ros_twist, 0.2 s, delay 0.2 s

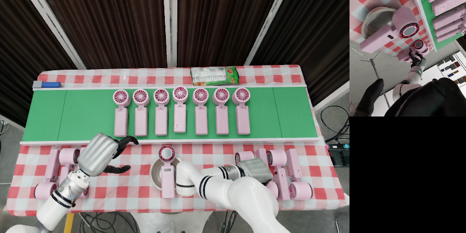R 320 -270 41, 18 2 -98, 39 -92 5, 31, tips -28 98 112, -47 123 133, -42 84 79, -49 82 58, -69 84 49. L 346 125 226, -2 -83 -56, 84 -32 44, 67, tips 19 86 126, 36 140 141, 40 86 94, 46 86 65, 62 90 52. Camera 209 -6 889, 37 1 -93, 3 -100 0

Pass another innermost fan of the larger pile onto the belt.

right_twist: {linear: {x: 0.010, y: 0.022, z: 0.154}, angular: {x: 0.20, y: -0.23, z: -0.25}}
right_gripper: {position: 0.009}
right_thumb: {thumb_x: 0.000, thumb_y: 0.000, thumb_z: 0.000}
right_index: {index_x: 0.000, index_y: 0.000, index_z: 0.000}
right_middle: {middle_x: 0.000, middle_y: 0.000, middle_z: 0.000}
right_ring: {ring_x: 0.000, ring_y: 0.000, ring_z: 0.000}
right_little: {little_x: 0.000, little_y: 0.000, little_z: 0.000}
left_twist: {linear: {x: -0.028, y: -0.061, z: 0.008}, angular: {x: 1.00, y: -0.92, z: -0.49}}
left_gripper: {position: 0.073}
left_thumb: {thumb_x: 0.000, thumb_y: 0.000, thumb_z: 0.000}
left_index: {index_x: 0.000, index_y: 0.000, index_z: 0.000}
left_middle: {middle_x: 0.000, middle_y: 0.000, middle_z: 0.000}
left_ring: {ring_x: 0.000, ring_y: 0.000, ring_z: 0.000}
left_little: {little_x: 0.000, little_y: 0.000, little_z: 0.000}
